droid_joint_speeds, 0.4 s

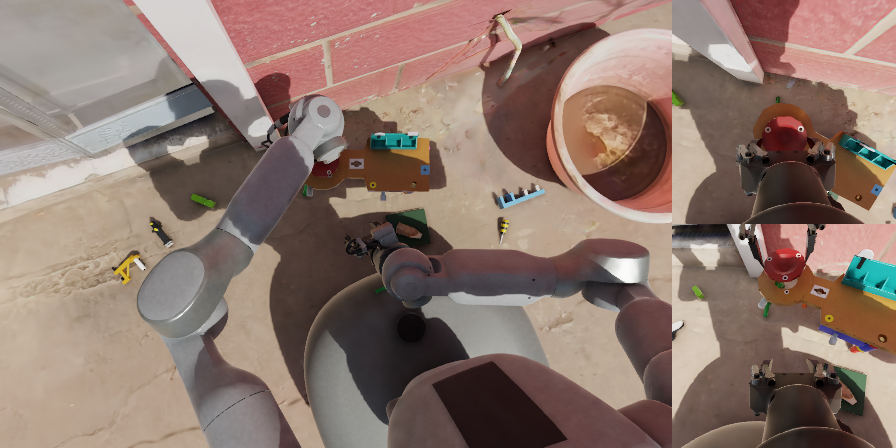R joints -40 67 -43 101 88 -22 69, 333 32 120, 38 14 -91, 15 -99 -9, 66. L joints -3 -71 60 -63 -149 29 -67, 522 66 162, 0 0 -100, 19 -98 0, 84. Camera 312 99 1142, 5 -2 -100, -32 -95 0

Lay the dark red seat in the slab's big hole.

[-0.02, 0.18, 0.02, -0.17, 0.02, 0.09, 0.20, 0.31, 0.03, -0.02, 0.01, 0.06, 0.04, 0.01, 0.05, 0.56]
